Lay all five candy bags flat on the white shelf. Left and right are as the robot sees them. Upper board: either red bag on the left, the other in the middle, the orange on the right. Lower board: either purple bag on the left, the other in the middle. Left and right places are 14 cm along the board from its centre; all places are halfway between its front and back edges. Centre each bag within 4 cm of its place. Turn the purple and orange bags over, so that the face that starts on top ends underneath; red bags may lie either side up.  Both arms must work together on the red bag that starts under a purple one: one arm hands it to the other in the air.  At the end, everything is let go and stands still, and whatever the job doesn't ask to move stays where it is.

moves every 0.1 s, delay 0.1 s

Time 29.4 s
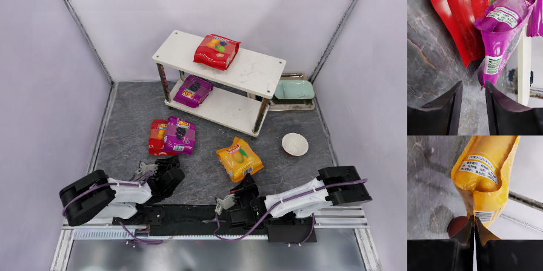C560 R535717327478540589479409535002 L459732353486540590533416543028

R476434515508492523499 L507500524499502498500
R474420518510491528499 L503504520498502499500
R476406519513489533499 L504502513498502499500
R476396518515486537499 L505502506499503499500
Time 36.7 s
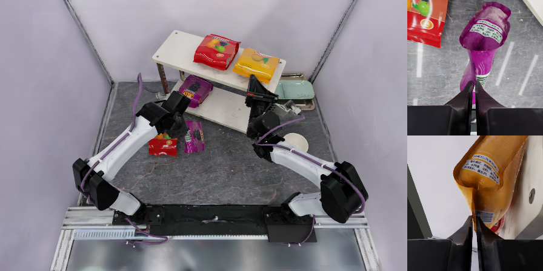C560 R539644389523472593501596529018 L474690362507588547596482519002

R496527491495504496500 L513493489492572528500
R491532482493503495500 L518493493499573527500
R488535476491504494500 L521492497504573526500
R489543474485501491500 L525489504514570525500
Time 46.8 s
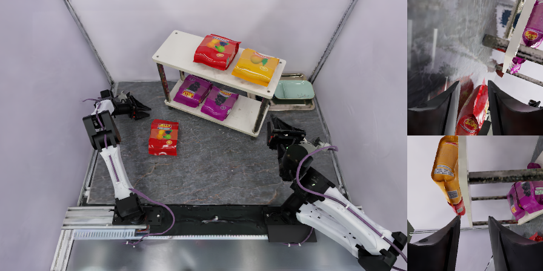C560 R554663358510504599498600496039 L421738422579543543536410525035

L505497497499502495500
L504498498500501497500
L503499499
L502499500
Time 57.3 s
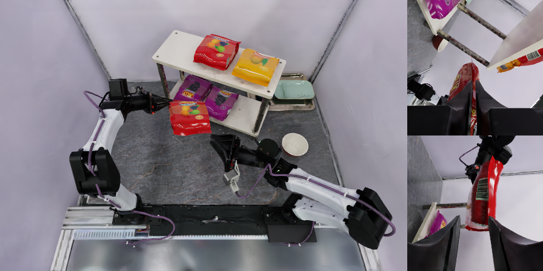C560 R499673342402499520502400506039 L462676389579539547508417555002

R491477512506501505500
R489482513504501504500
R491485511503501503500
R493486510503501503500
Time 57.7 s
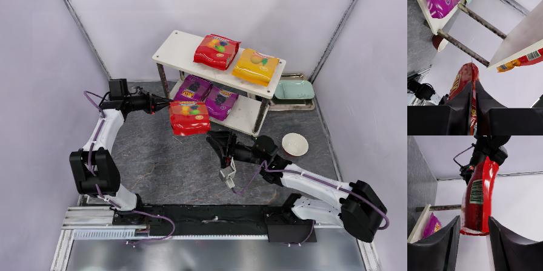C560 R496671345402497520504400504039 L462676389579539547508417555002

R494485509503501503500
R493486510503501502500
R492487510502501502500
R493487509502501502500
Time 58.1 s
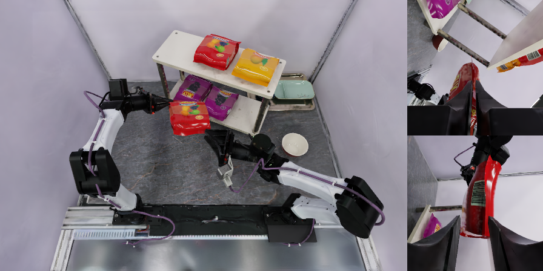C560 R495671346402497520504400504039 L462676389579539547508417555002

R495487507503501502500
R497487505503501502500
R498486504503501503500
R498485504503501503500
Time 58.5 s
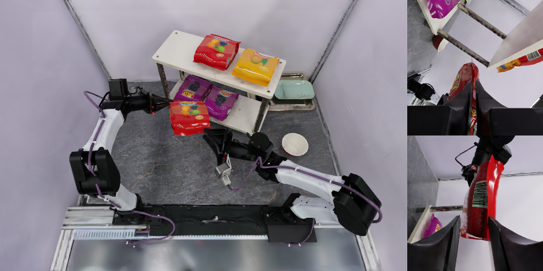C560 R494672347402498520503400505039 L462676389579539547508417555002

R498484504503501503460
R498485504502501502460
R499490503502501501474
R500498504 L502501499
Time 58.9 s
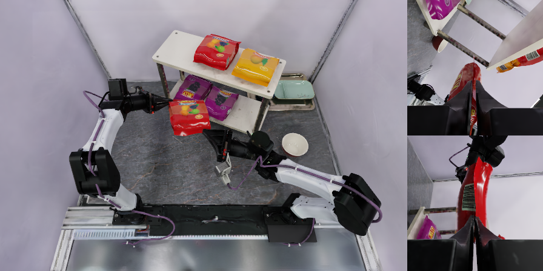C560 R493668347402495519506400502002 L462675389579539548508417555003

R500498503 L502502498
R500498503 L502502498
R500498504 L502502498
R500499503 L501502499
R501499503 L502502498
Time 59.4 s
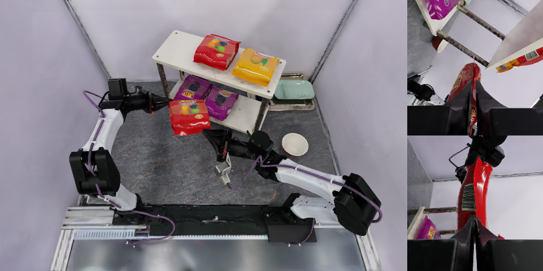C560 R493668347402495519505400502002 L462675389579538548508417555003

R501500503 L502502498
R501500503 L502502498
R501500503 L502502498
R501500502 L502502498499501500527
L502502498499501500527
L502503498500501500523
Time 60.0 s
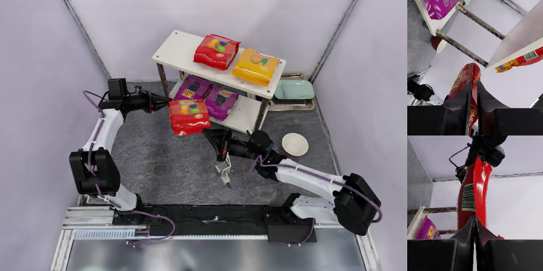C560 R493668347402496519504400503002 L462675389579538548507417555016

R501496502 L502503498
R501495501 L501503498
R501495501 L501502498
R500495501 L501502498
R501495501 L496505501
R501495501 L491507504501503501500
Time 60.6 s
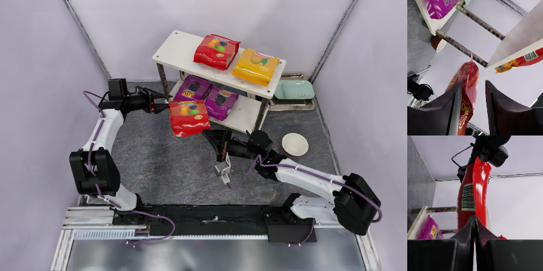C560 R493669348402497519503400503002 L462675389579538548507417556028

R501494501 L480511514501503501500
R501495501 L470516524501502501500
R495488500504498502499 L460519533501496503500
R489482499507495503499 L452523538502489506500
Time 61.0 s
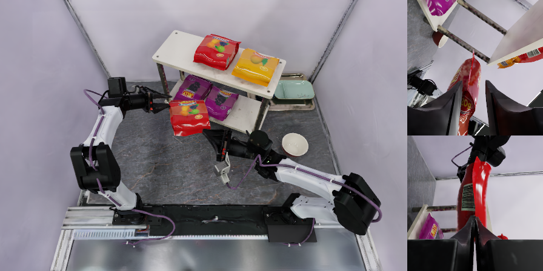C560 R493670349402498521503400504002 L460676391583536543508416554028

R477466499514490504499 L447520524503481511512
R469449500521487506499 L445517511505475514512
R460431508528487507499 L440513489506469517509
R455421513533487508499 L436506471508463519500
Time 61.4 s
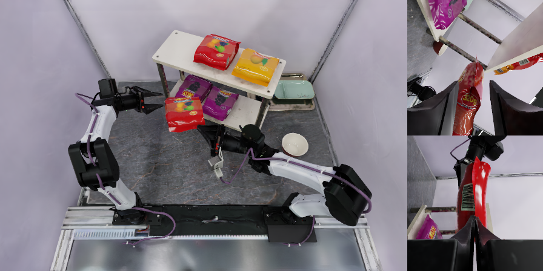C560 R486668354402499519501400501002 L450680392578537551505416554040

R456422529533495507499 L434497461510460519500
R460429541531502506499 L434495458511458518500
R469444556523511503499 L439500466509460515500
R477455569515518501499 L444506472507463513500
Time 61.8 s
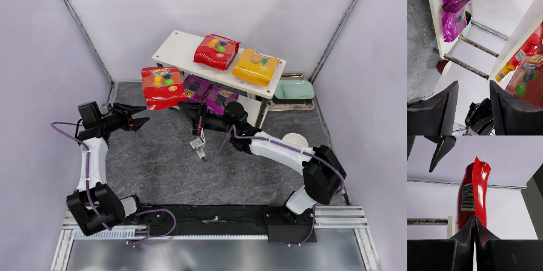C560 R471649366402489515507403477002 L437676373555537575501410544040

R488465581509525499499 L452508485504469510500
R497470588505529498499 L458509493502474508500
R507476587502533497499 L464509503499480506500
R515479583499534497499 L468511509497483504500
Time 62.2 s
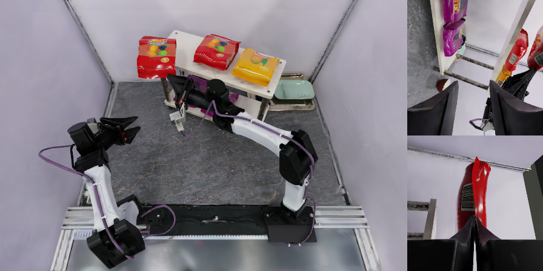C560 R463642391408489537499404471002 L431674363537532587499406535040

R520483566498531498499 L471512512496485504500
R522483552498528500499 L473512512496486504500
R518481532501519501499 L473512513496486503500
R512475519503511503499 L473513513496486503500
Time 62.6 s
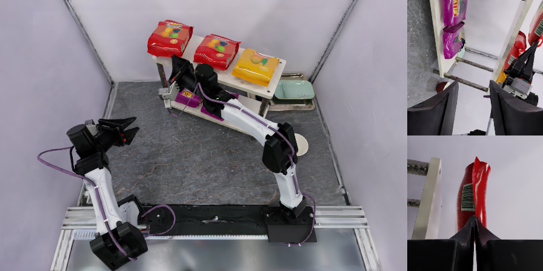C560 R466643414424496565487403479002 L430674363534532588499406534040

R508472506505504503499 L475510511497488503500
R505470499506500504499 L480508509498490503500
R504470494506498504499 L486504507499493503500
R504471493507497504499 L492501504500495503500
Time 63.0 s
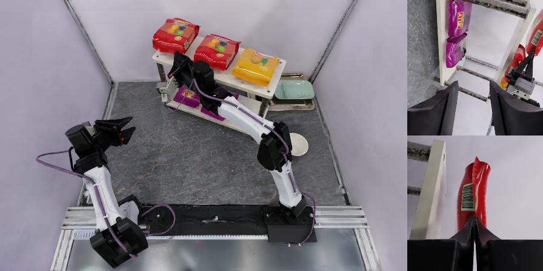C560 R467643419430498572484403482002 L425677365527535590497407538040

R503471493507497504499 L496500502500498502500
R502471493507497504499
R502471493507497504499 L501498499
R503473493506497504499 L502498499
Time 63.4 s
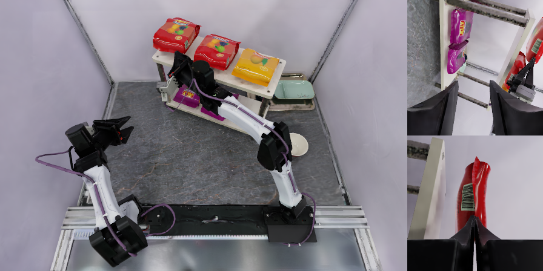C560 R467643419431497572485403482002 L423678366523537590497408538040

R503477494506497503499 L502498499
R502482494504498502499 L502498499
R503485495503499502499 L502498499
R503487495503500502499 L501498499
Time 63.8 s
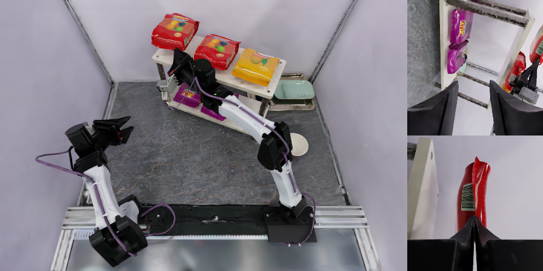C560 R467640418429494570487403478002 L423678366523537590497408538040

R503488496 L502498499
R503489496 L502498499
R503492496 L501498499
R502494497 L501498499
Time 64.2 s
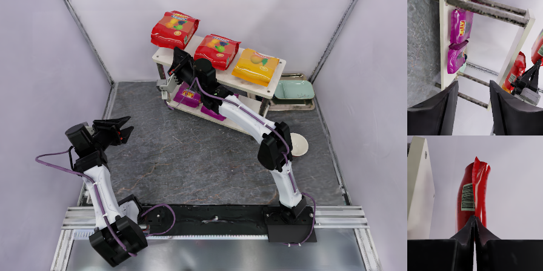C560 R467638418429492570488404476002 L423678366523537590497408538040

R502497498 L501498499
hold
R498506501
R497510502
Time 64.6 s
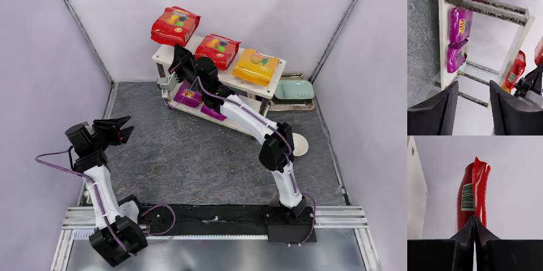C560 R468634417429489570490404474002 L423677366524536590497407538040

R498510502498500498499
R498510502498500498499
R497510502498500498499
R498510502498500498499
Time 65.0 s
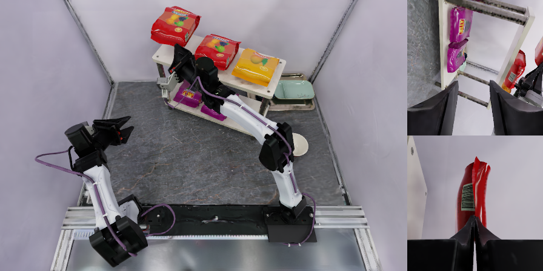C560 R468634417429489570490404474002 L423677366524536590497408538040

R498509502
R499518504495503499499
R499526506492505499499
R499534505491506500499
R498538505491505501499
R496539502494503501499
R495533498497501503499
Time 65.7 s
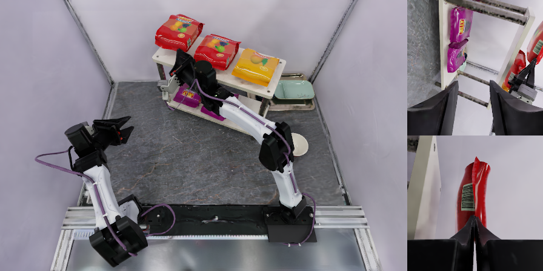C560 R470643419433496574486403481002 L423677366524536590497408538040

R495527497499500503499
R497523496499500503499
R497519496
R497519497496499500499
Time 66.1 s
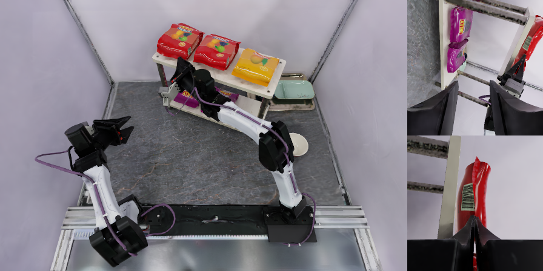C560 R469650419433494574487403481002 L423677366524536590497408538040

R496519499495500499499
R496519500495500499499
R496520500495500499521
R496520500495500499521
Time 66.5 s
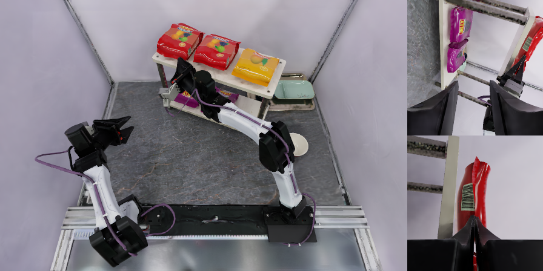C560 R469650418433493574488403480002 L423677366524536590497408538040

R496520500494500498518
R496530503491500496500
R496530504491500496500
R496530504491500496500
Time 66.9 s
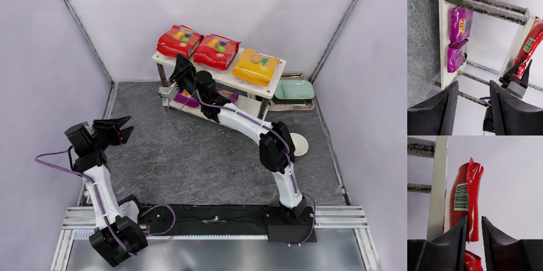C560 R469647417434489574490403477021 L423677366524536590497408538040

R496530504491500496500
R496531499493501496500
R500526494496502497500
R503518486499503498500
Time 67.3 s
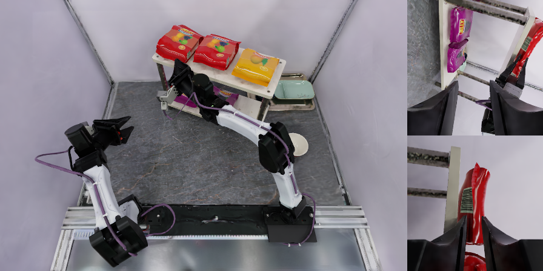C560 R467652415432493573490402482021 L423677366524536590497408538040

R507513481499504499500
R508513476499505499500
R506498469502504501500
R513477461505504504518
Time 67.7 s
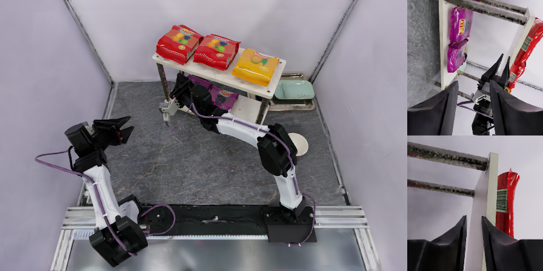C560 R468667410435505575481402491021 L423677366524536590497408538040

R522462461506505506518
R525457470507506508513
R525457476507506508500
R520466481506505507500
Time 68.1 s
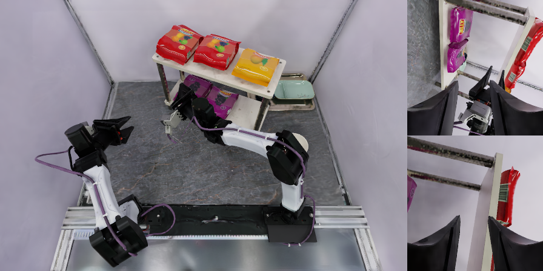C560 R473667398438508578479402494039 L423677366524536590497408538040

R516476482505503505500
R513477485505502505500
R510475487506502505500
R508473491506501506500
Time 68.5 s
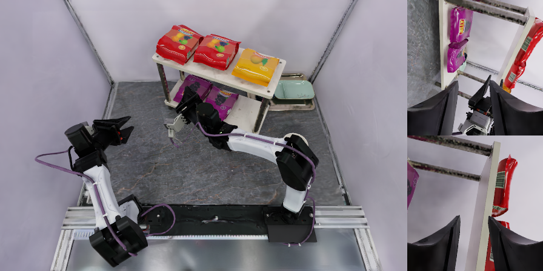C560 R478667393441509580479402495039 L423677366524536590497408538040

R506473491506500506500
R505473491506499506500
R504473490506499505500
R503473489506499505500
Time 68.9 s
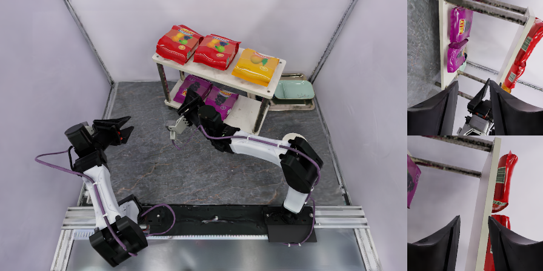C560 R480667390441509580479402496039 L423677366524536590497408538040

R503473490506499505500
R502476493506499505500
R501477496506499505500
R500477498506499505500
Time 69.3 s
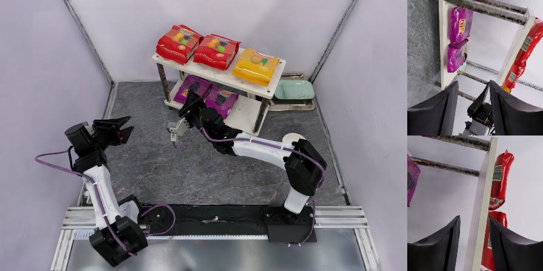C560 R481666388441509580479402496039 L423677366524536590497408538040

R500477499506499505500
R499476499506499505500
R499476498506499505500
R499477499506499505500
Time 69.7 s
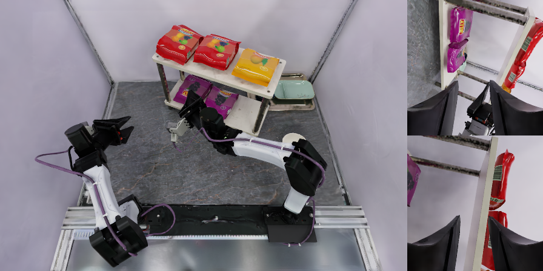C560 R481665388441508580480402495039 L423677366524536590497408538040

R499479499505499504500
R499484499504499503500
R499489499503499501500
R498493500
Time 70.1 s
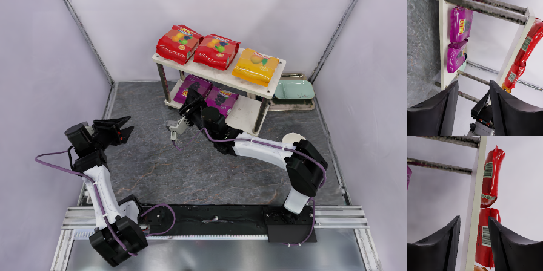C560 R481661388441503581484402492039 L423677366524536590497408538040

R498496500
R499498500
hold
R499502500
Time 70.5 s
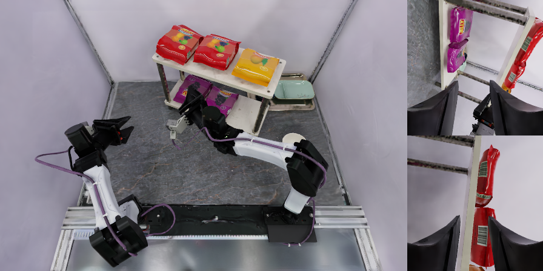C560 R481659388441501581484402490039 L423677366524536590497408538040

R499502500
R499502500
R499502500
R499502500
R499502500
R499502500
R500502500
R500502500
R500502500
R500502500
R500502500
R500502500
R500502500
R500502500
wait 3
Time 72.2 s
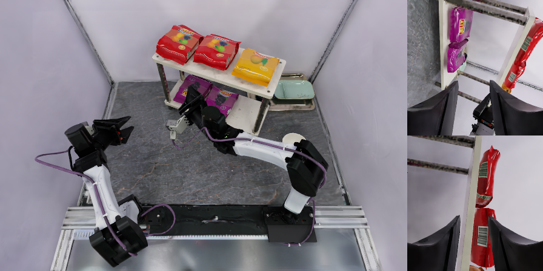C560 R481660388441502580484402490039 L423677366524536590497408538040

hold
hold
hold
hold
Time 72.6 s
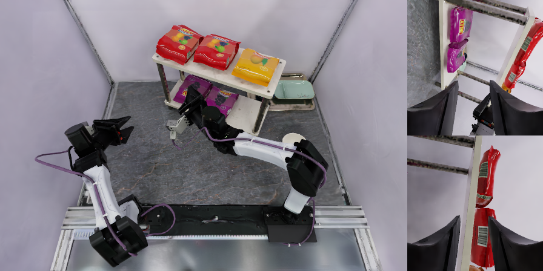C560 R481660388441502580484402490039 L423677366524536590497408538040

done
